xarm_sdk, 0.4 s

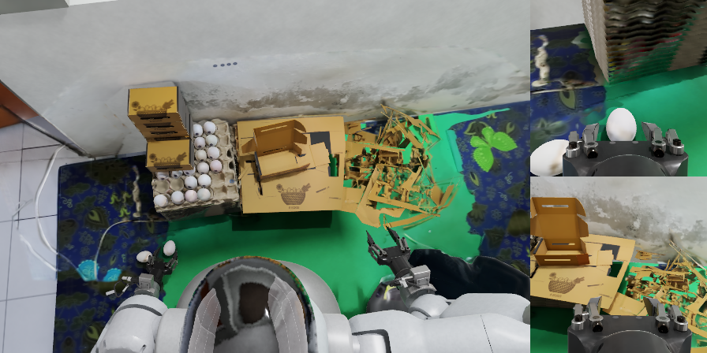R 296 -329 382, 77 23 -60, 29 -96 0, 60. L 234 364 30, 75 -3 -66, -5 -100 -1, 61. Camera 72 -9 1478, 32 2 -95, 8 -100 1
right.set_servo_cartesian([296.3, -329.4, 382.0, 179.8, -53.1, 17.0])
right.set_gripper_position(528)
left.set_servo_cartesian([234.2, 363.8, 30.1, -179.4, -48.3, -3.2])
left.set_gripper_position(536)

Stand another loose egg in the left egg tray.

right.set_servo_cartesian([296.3, -329.6, 382.0, 179.8, -53.1, 17.0])
right.set_gripper_position(537)
left.set_servo_cartesian([234.0, 362.8, 24.6, -179.7, -48.2, -3.3])
left.set_gripper_position(408)
